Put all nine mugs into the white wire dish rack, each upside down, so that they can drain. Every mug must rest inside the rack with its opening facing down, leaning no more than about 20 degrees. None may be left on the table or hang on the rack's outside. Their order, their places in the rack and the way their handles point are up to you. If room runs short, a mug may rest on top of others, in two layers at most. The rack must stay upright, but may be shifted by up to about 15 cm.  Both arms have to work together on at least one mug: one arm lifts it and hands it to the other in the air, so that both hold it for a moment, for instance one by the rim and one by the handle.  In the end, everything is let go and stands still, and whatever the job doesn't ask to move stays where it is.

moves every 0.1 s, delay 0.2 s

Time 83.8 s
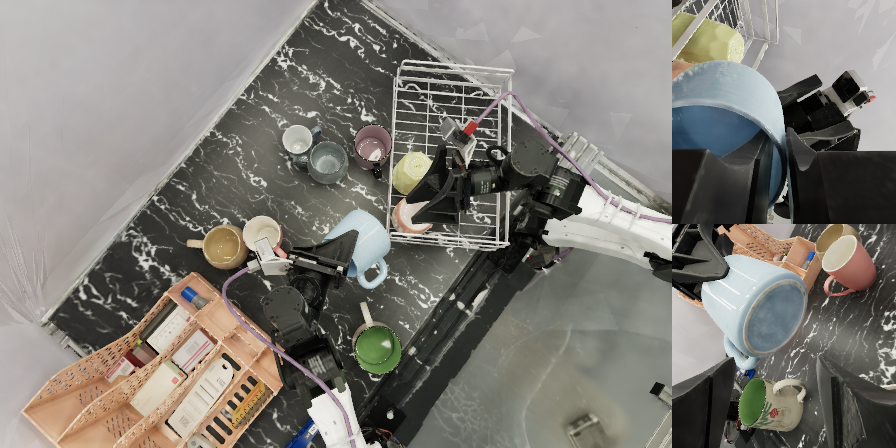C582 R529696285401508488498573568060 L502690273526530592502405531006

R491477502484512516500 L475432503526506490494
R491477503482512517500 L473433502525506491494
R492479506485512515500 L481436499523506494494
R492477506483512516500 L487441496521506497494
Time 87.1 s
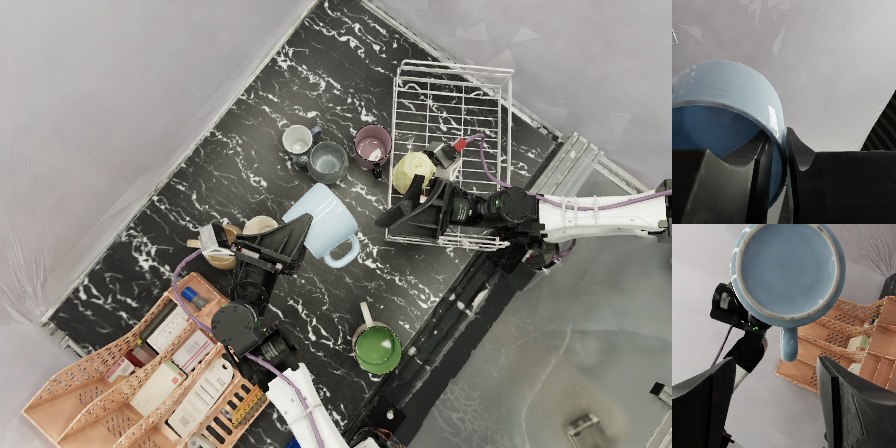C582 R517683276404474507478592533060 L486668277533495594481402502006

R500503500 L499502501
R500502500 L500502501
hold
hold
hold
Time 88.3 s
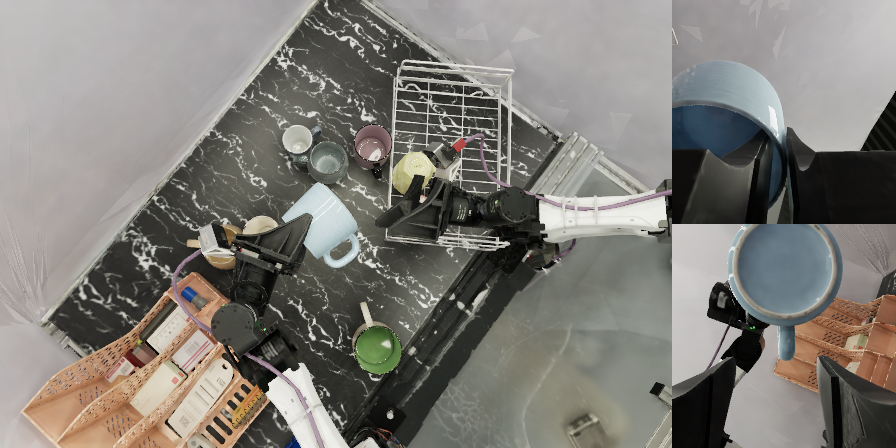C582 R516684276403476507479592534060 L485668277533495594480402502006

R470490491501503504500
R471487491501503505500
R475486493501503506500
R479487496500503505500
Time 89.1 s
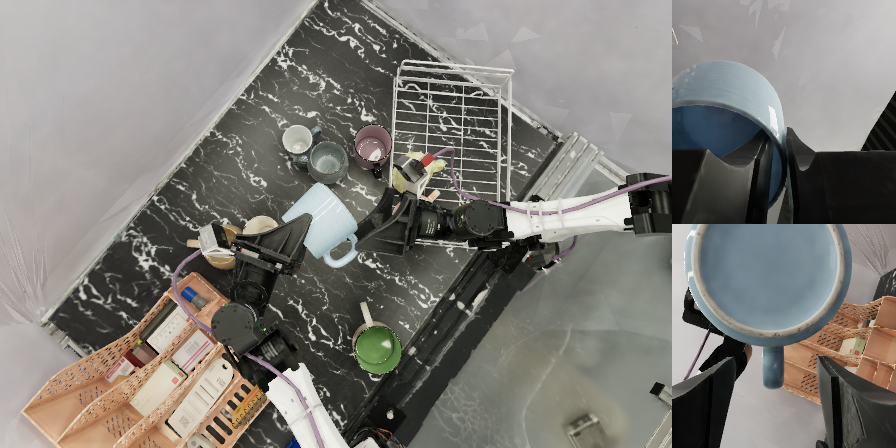C582 R503686270403477506481591536060 L485668277533495594480402502006

R492491498499501504500
R492491498499501504500
R491492497499501503500
R490491496499501504500
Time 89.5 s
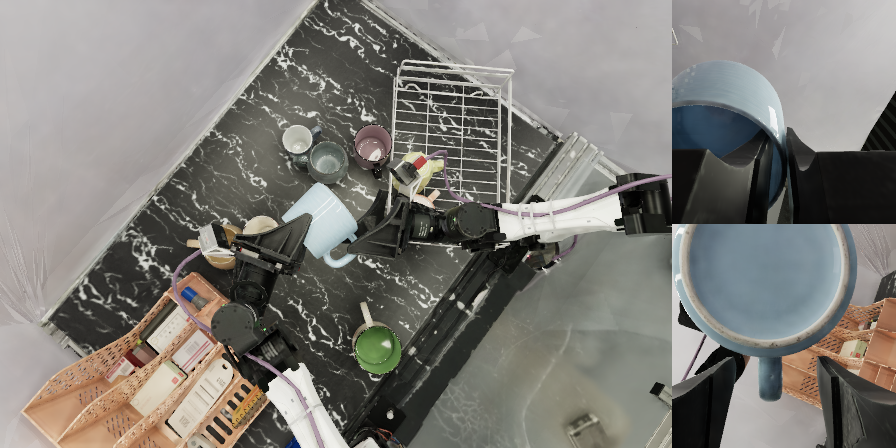C582 R500686269403477506481591537060 L485668277533495594480402502006

R492492498499501504485
R495493499499501503485
R497492501499501503489
R498490501499501504500
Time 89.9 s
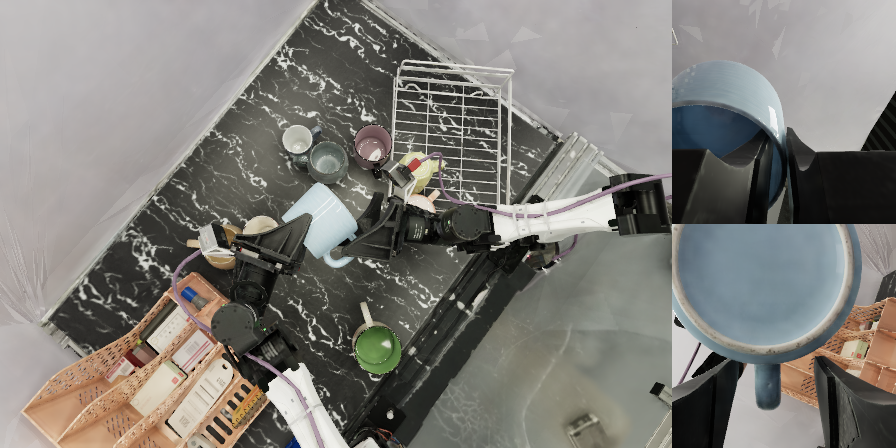C582 R498686268403477506481591536051 L485668277533495594480402502006

R498491500499501504500
R498492501499501503500
R498492501499501503460
R499495500499501502460
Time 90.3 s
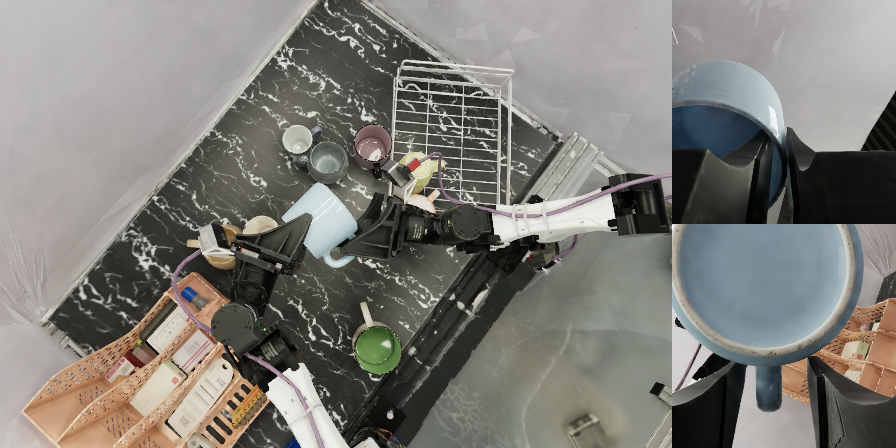C582 R498686268403477506480591536045 L485668277533495594480402502006

R500498500500501501469
R500498500500501501486 L500502499
R500498500501500501486 L500502499
R500498500501500501486 L500502499
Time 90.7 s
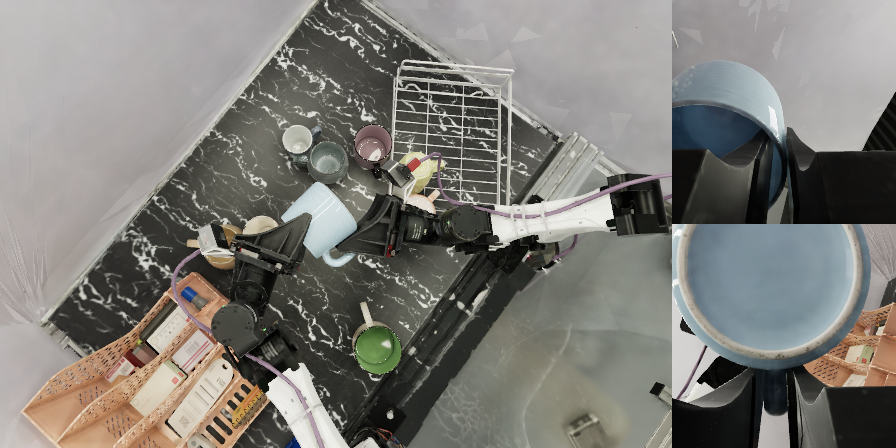C582 R497685268403475507479591536015 L485668277532495594482402501006

L501502500
R500498500 L501502500
L501502500
R500498500 L500502500
L500502500
L500502500
L500502500
hold
L500502500
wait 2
L500502500
hold
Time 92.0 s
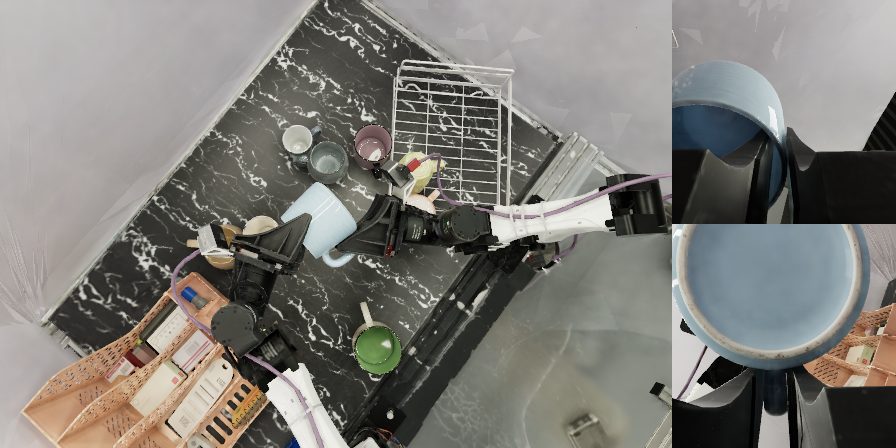C582 R497685268403475507479591536015 L485668277532495594482402501006

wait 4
R501498500
R501498500
R501498500
R501498500
R501498500
hold
hold
hold
R500500500 L500501500500500500526
R499501499 L500501500500500500526
R504513505499499496490 L497504495500501500522
R510522510495498492490 L493505490501501503500
R517519519493501490490 L486507483502502505500
R521515527491505488490 L479506476503502506500
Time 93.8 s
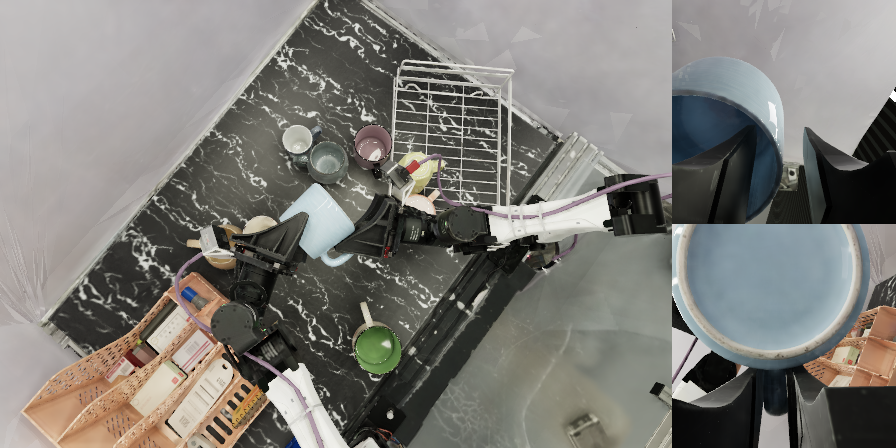C582 R497686268403477507482589542015 L485670277532496595476403504031

R523501534490510487490 L483506484505504516500
R522491537490514486490 L491507495506507524500
R523490535490516485490 L504511510507510532500
R523486533490516485490 L509514521508512536500
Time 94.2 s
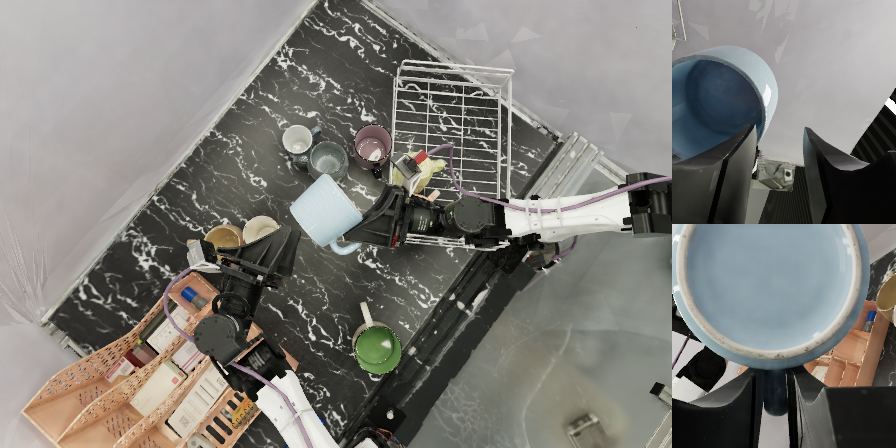C582 R501691273401487510492590543015 L478674272531499595473404508031

R525487533490517485490 L510524529507511536500
R526492534490518483490 L512532532506511536500
R527498535490519482490 L509536533505510536500
R528502535491520482490 L505535533506508536500
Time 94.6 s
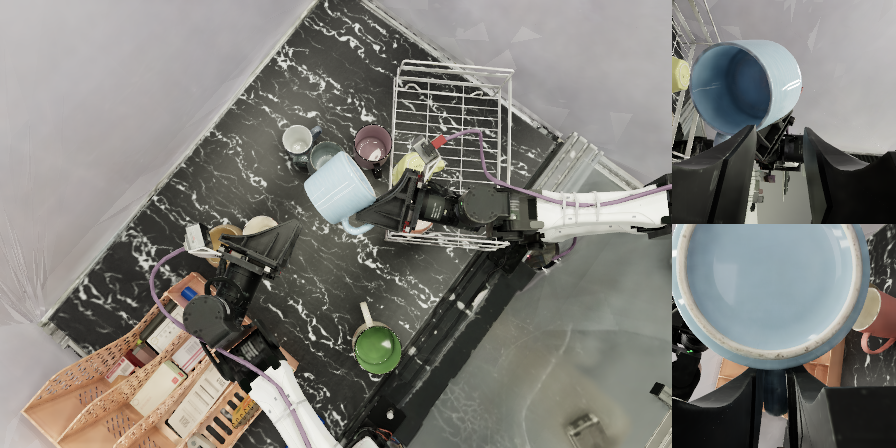C582 R507689283403506525517589543015 L481677276540505592500400506031

R529506536491521481490 L504535533506508536500
R530508536492522481490 L504537532506509536500
R530506537492523483490 L505538532506510536500
R530508537493523483490 L505538532506511536500
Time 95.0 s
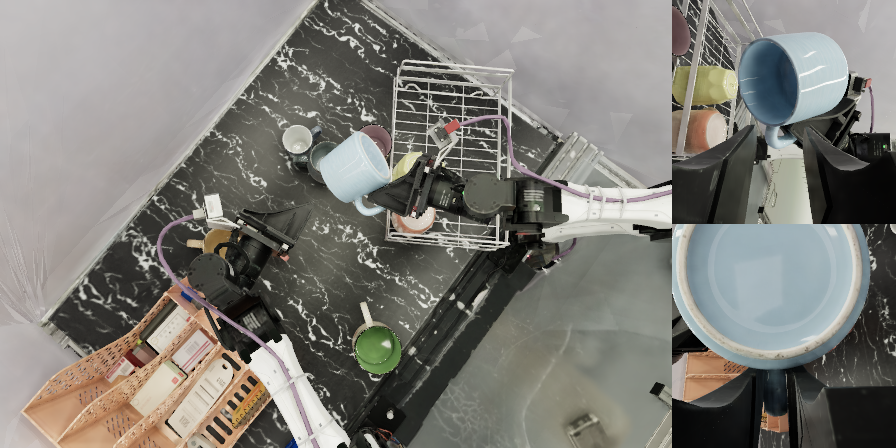C582 R514690292411526538542582540015 L485685285545516588527404503031

R530513538494524482490 L506539531506511535506
R531515538494525482490 L506539530506512535506
R532516539495525482490 L506540529506512535507
R533515539497526483490 L505539529506513535500
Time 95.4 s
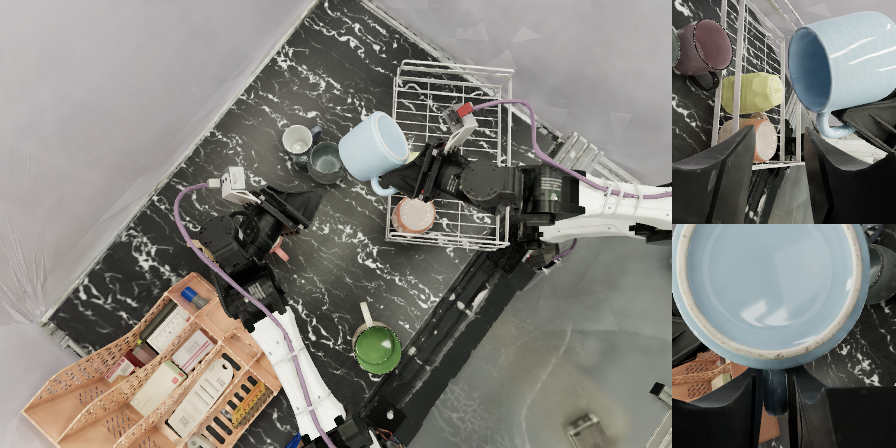C582 R521691301425542550562571534015 L488695293548527583551414498035

R534515540498526483490 L504539528506513535500
R535515540499527482490 L504539528506514534500
R536516540500527482490 L504541527505514534500
R537517541502527482490 L505542527505514534500
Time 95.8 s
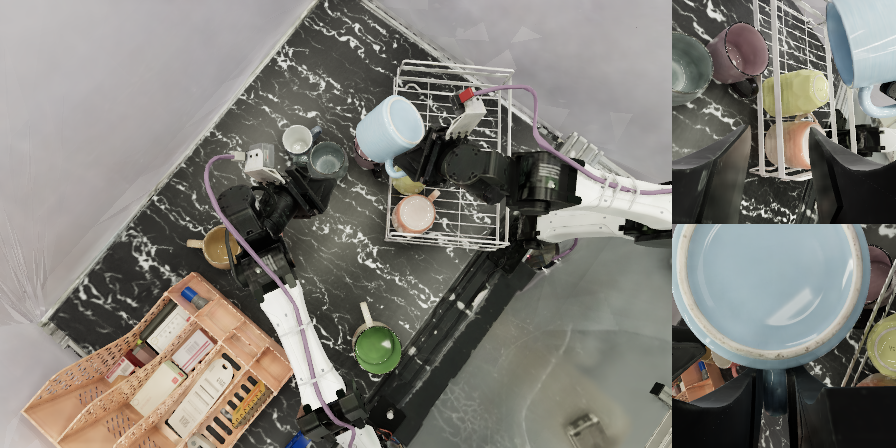C582 R527695310443556560580555524015 L492704300548539579572431490039

R539518541503527481490 L505545527505514533500
R540519541504527481490 L506546527505515532500
R538518539504527481490 L505548528505514529500
R538519537505526481490 L504549528505514525500
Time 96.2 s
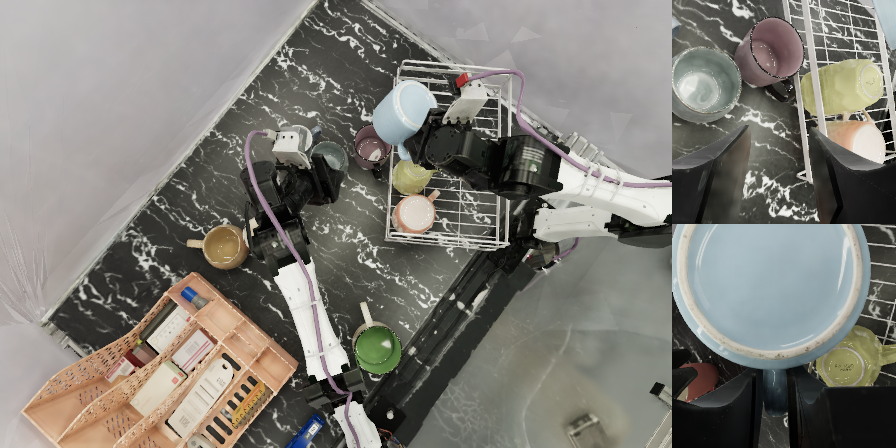C582 R533700319464564568592537513015 L496714307545550574585452480039

R534513530506523485490 L502542522504511520500
R534520527506522484490 L500533518505508514500
R534524524506521484490 L499526513505506509500
R532524523506520484490 L498517512506505507500
